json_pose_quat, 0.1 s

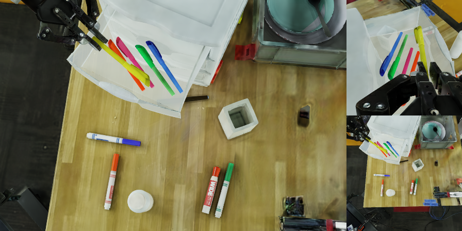R 620 109 333, 13 -75 -65, -99 -13 -5, 9. Camera 513 -197 955, 17 17 -97, 71 -70 0
{"arm": {"position": [0.620, 0.109, 0.333], "rotation": [0.260, 0.676, -0.605, 0.331], "gripper": 0.009}}

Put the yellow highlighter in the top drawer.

{"arm": {"position": [0.627, 0.108, 0.306], "rotation": [0.262, 0.668, -0.639, 0.276], "gripper": 0.000}}
